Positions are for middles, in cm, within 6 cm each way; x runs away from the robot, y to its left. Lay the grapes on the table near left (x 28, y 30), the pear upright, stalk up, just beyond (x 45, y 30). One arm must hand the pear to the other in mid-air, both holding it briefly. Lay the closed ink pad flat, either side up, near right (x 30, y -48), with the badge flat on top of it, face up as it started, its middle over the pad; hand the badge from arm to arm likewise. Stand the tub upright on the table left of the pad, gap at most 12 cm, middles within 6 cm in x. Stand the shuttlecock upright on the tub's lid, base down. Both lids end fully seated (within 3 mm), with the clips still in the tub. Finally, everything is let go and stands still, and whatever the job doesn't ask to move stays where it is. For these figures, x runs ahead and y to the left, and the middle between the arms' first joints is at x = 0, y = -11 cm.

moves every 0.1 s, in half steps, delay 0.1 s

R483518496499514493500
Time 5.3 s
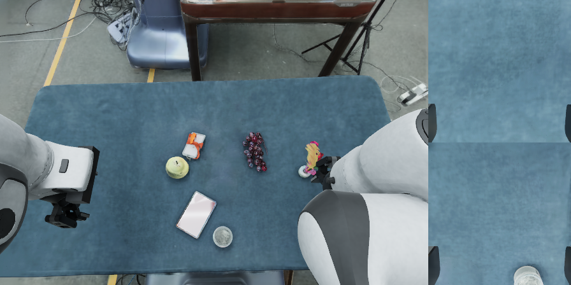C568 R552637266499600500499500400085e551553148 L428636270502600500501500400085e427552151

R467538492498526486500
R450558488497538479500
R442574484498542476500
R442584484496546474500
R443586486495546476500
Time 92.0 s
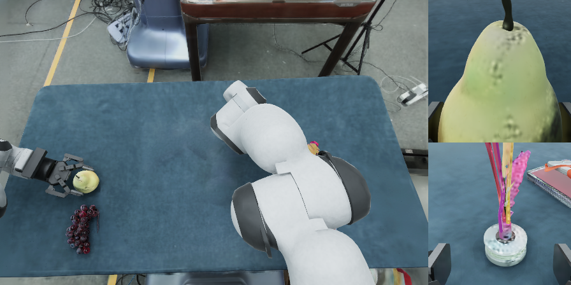C568 R568703314568539439432502426070e531605261 L390705295590539478477498403074e388593250

R488508505498502507500 L500516500
R485508505497502505500 L500514500
R486508502497502505500 L500510500500502494514
R486508502497502505500 L500506500499500496511
R487506503 L501502502500500497511
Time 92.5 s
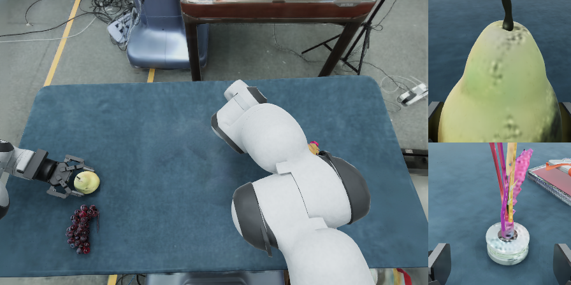C568 R568703315568540438432501427070e531605261 L389707295590538478477499403077e387595250

R493502504 L501498502499500498505
R497500503 L501496502
L503496500
hold
hold
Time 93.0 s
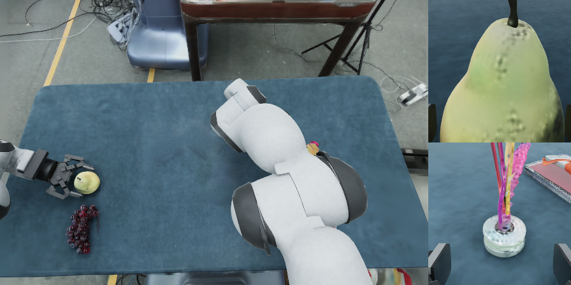C568 R567704315566541437431500427070e531607261 L389707296590537478477499403085e387596251

hold
hold
hold
L481490503
L463482509
L440474513
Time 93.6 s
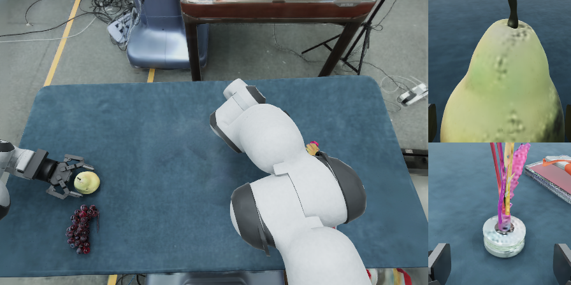C568 R567704315567540437432500427070e531607261 L389706296590537478477499403085e386597250

L424470516
L437482512
L448480510
L461480510
L468476509
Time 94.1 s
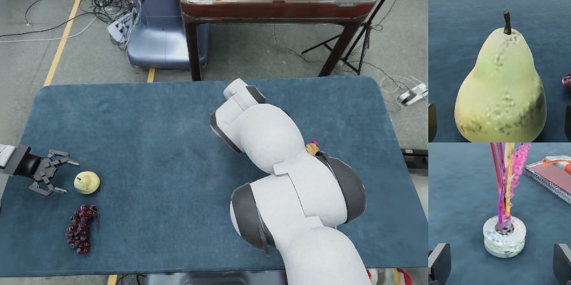C568 R567704315567540437432500427070e531607261 L379701298591537480478500402085e382598248

L472478508
L477478507
L481482503
L486484502
L489484499
